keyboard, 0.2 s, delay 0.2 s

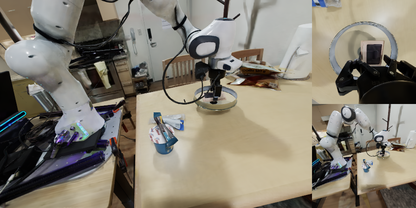R 258 360 566, 2 99 10, 21 -10 97, 82. Camera 417, -9 54 84, 99 17 0

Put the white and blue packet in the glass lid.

> z7
